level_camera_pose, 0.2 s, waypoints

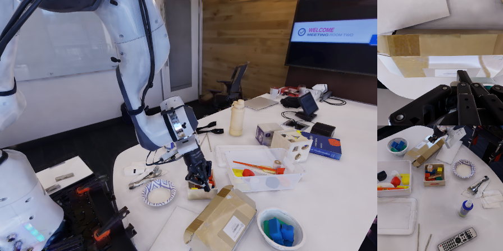R 58 508 488, 36 88 -31, 66 0 75, 0. Camera 670, -1 46 89, 100 1 0
R514627372536588469566500575000

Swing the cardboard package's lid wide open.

R511645374535588469566500575000
